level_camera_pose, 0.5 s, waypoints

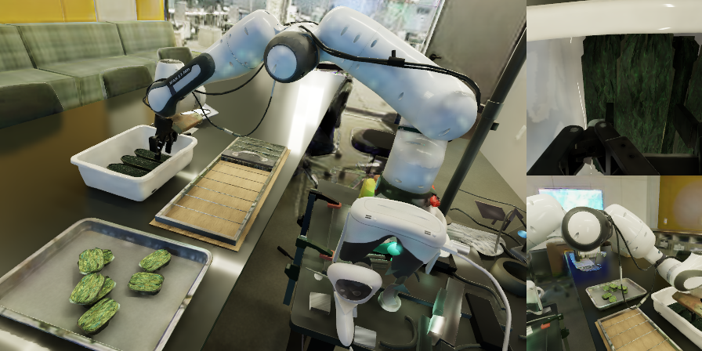R -312 524 987, -14 99 8, -34 2 -94, 59. Camera 586, 6 50 86, 99 -12 0
R422631497486599508466502406059

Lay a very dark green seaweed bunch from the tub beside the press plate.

R419636498482598507467500406058
